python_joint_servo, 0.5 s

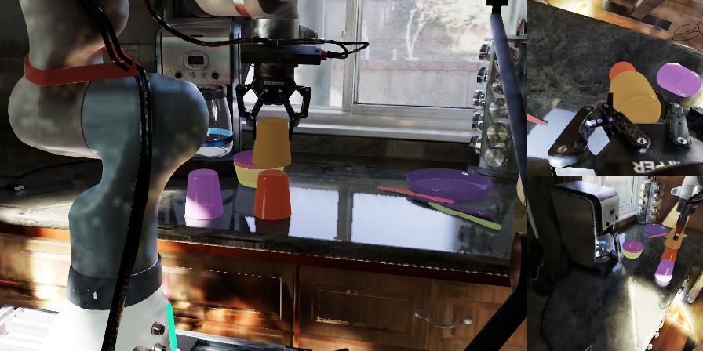R joints -2 -20 -12 -145 -4 127 -27, 411 -102 158, 0 2 -100, -26 96 1, 64. Camera -612 -371 391, 92 26 -28, 27 -96 0
arm.servo_j([-0.031, -0.353, -0.215, -2.531, -0.075, 2.209, -0.467])
arm.gripper.move(0.064)

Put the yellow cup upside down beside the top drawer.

arm.servo_j([-0.033, -0.358, -0.211, -2.533, -0.099, 2.205, -0.448])
arm.gripper.move(0.024)
